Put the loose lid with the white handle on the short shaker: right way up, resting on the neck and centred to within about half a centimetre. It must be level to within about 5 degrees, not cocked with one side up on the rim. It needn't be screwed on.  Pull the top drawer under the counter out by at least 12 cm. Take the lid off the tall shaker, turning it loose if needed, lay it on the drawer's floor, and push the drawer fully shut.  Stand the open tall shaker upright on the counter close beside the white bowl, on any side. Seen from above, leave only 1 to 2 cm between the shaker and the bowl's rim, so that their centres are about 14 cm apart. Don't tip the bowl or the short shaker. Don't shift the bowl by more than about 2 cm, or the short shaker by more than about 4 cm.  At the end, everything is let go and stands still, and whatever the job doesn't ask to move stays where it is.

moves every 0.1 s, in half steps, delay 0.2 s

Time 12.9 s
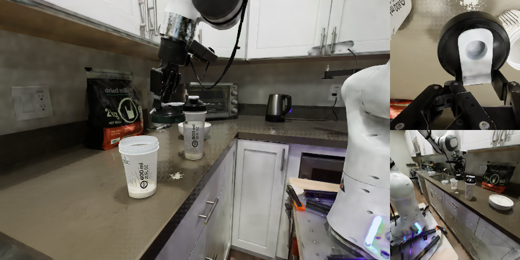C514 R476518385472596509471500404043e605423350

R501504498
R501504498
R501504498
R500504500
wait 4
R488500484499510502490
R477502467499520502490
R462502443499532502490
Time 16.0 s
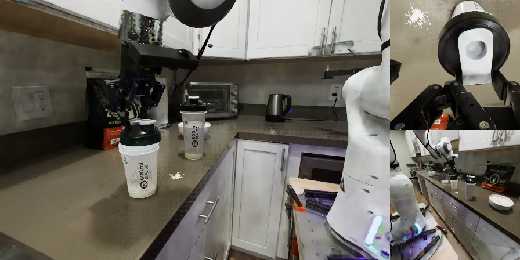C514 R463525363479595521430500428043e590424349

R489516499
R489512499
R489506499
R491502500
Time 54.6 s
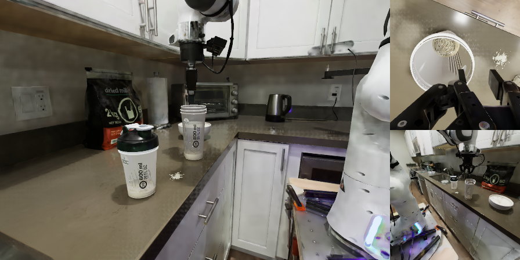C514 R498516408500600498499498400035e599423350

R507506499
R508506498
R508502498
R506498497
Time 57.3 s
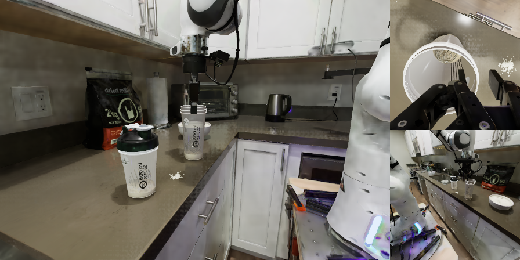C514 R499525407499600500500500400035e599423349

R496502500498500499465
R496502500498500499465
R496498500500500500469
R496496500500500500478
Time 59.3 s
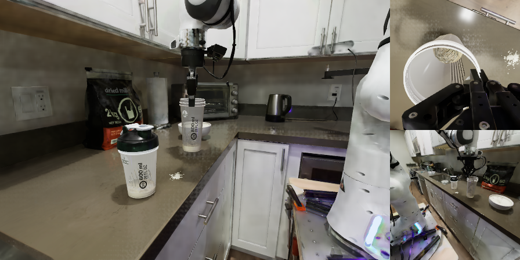C514 R498519415498600500497500400004e597424352

R505504575498492495496
R503502563500492496496
R504500552500492496496
R506498544500492496496
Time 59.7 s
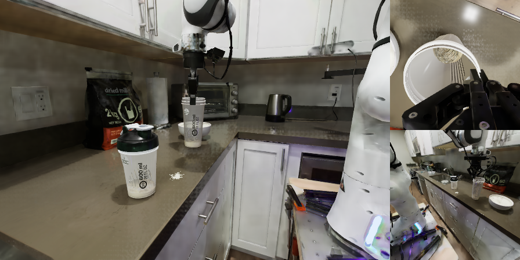C514 R498520427498600500497500400004e593424357

R508498540499492497496
R511498535499492497496
R510498528499492497496
R509502521499494497496
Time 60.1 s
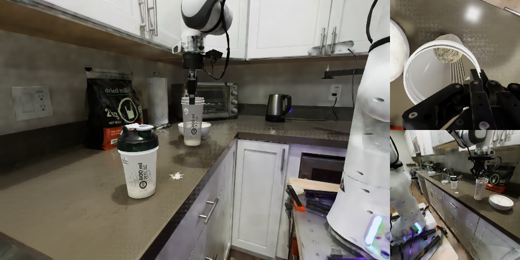C514 R497520432498600500497500400004e590425359

R509508516499494497496
R509512516499494497496
R509514516499492497496
R509510516501492498496
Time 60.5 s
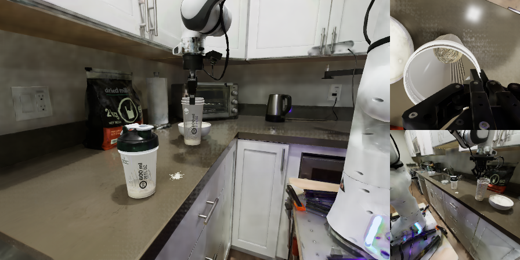C514 R498521434499600500497500400004e589425361

R508506515501492498496
R507502513501494498496
R505500512503494499496
R506498510503494499496
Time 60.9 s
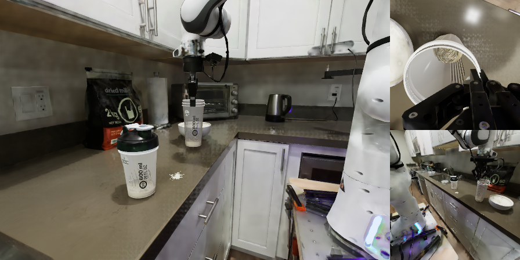C514 R498522435500600499497499400004e588425361

R506498510503494499496
R506498510
R503500506
hold
hold
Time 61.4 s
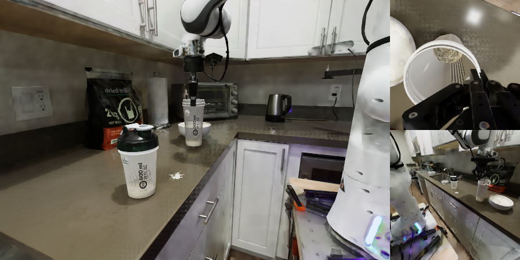C514 R499522436500600500499500400004e588425362

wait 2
R498508504
R498516508
R498522508
R499526506
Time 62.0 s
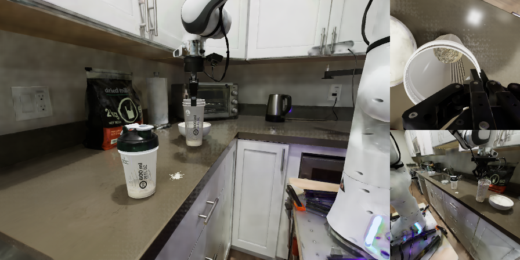C514 R499523437500600500500500400004e588425362

R500520504
R501514503
R502508501
R503504499
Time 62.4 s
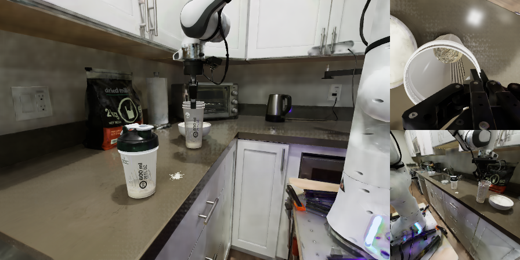C514 R498525438500600500500500400004e587426363

R503504499
R501504498
R504504497500500500531
R504504497500500500531
R504502497500500500528
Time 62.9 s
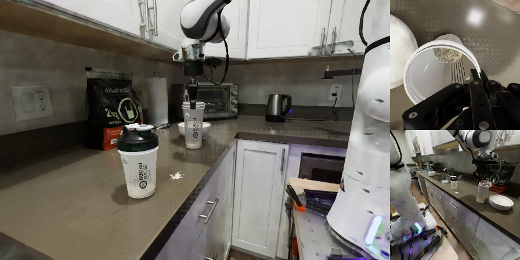C514 R498525438500600500500500400007e586426363

R502502496500500500519
R503502495500500500511
R502502496
R502500496
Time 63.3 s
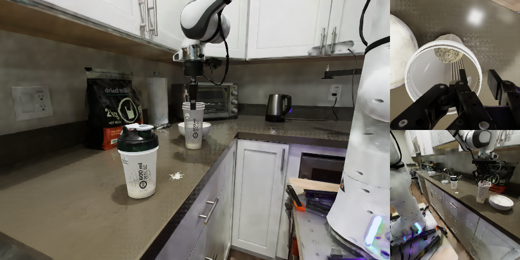C514 R498526438500600500500500400035e587426363

hold
hold
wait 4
R503482499
R503464499
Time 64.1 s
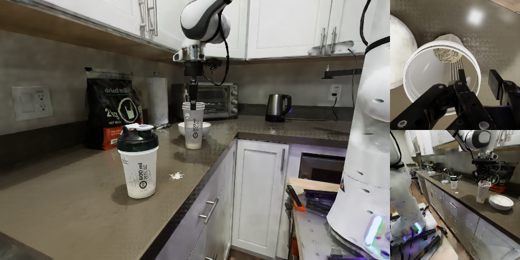C514 R499526438500600500500500400035e587426363

R501438498
R501420498
R502408496496500498540
R501406498496500495540
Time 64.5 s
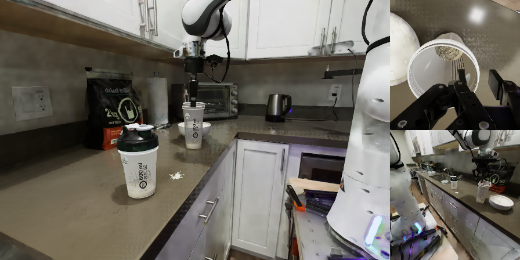C514 R499520438498600502500502400035e589425361

R501422498496500495540
R500442500496500495540
R497468501496500495533
R497484501496500495524
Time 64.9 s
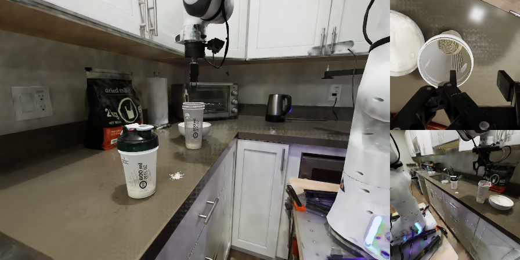C514 R499508437498600502500502400064e591425359

R498494499496500495515
R498496499496500495507
R498496499496500495500
R498496499496500495500
